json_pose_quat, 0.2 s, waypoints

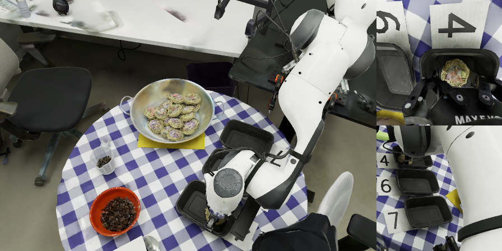R 707 -130 17, -11 -5 -99, 99 -8 -11, 69. Camera 1042 -60 958, -53 -28 -80, -47 88 0
{"arm": {"position": [0.707, -0.130, 0.017], "rotation": [0.022, -0.734, -0.676, 0.057], "gripper": 0.069}}

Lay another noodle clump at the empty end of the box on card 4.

{"arm": {"position": [0.705, -0.128, 0.040], "rotation": [0.021, -0.734, -0.677, 0.057], "gripper": 0.070}}
